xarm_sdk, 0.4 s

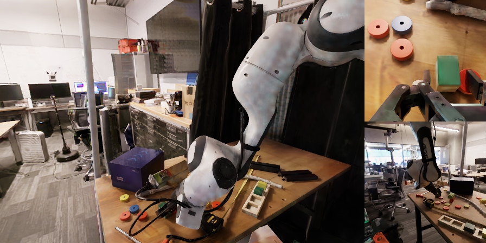R 576 155 26, 71 -1 -71, -1 -100 0, 48. Camera 132 481 487, 71 -66 -25, -69 -72 -3
arm.set_servo_cartesian([575.9, 154.8, 26.0, 179.9, -45.0, -0.4])
arm.set_gripper_position(503)

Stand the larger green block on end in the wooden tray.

arm.set_servo_cartesian([575.7, 155.4, 27.3, 179.9, -45.1, 0.2])
arm.set_gripper_position(88)
